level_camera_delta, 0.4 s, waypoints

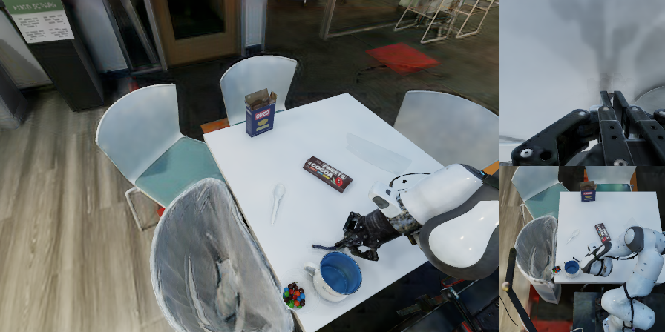R 263 639 266, -47 88 -3, 8 1 -100, 9. Camera 672, 1 76 65, 100 -2 0

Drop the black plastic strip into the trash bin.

R467398489501492489491
